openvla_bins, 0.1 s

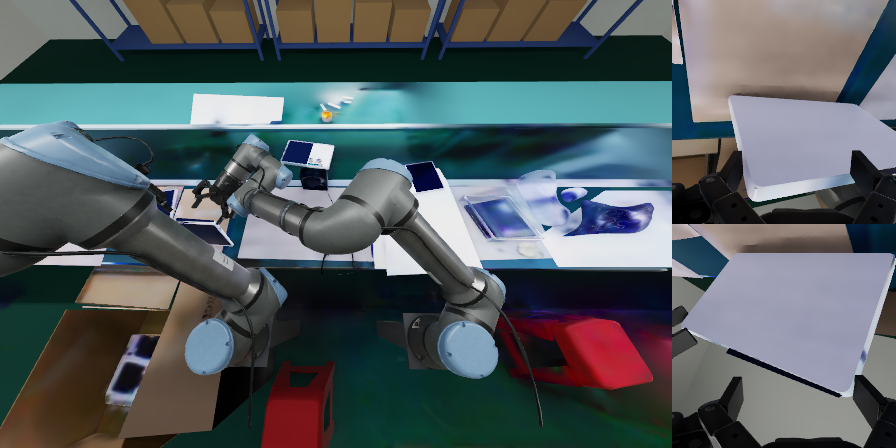R -448 -25 681, -60 80 3, 80 59 12, 88. L -622 -25 706, 40 73 55, 91 -36 -18, 88. Camera 771, -1 -42 -91

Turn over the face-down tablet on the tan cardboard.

128 121 134 129 129 128 255 128 121 134 126 128 128 255
